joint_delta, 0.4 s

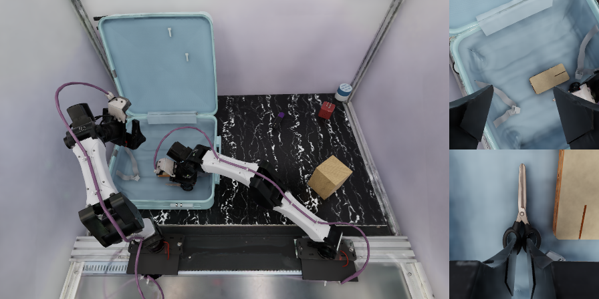R joints 63 149 137 -52 -13 -25, 236 221 38, -1 48 -88, 100 2 0, 13. L joints 30 77 79 -54 42 40, 318 384 269, 74 -34 -58, -41 -91 0, 86. Camera -197 10 958, 55 5 -83, 4 -100 -4

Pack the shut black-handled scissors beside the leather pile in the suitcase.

R499503506493500501487 L500500500500500500501
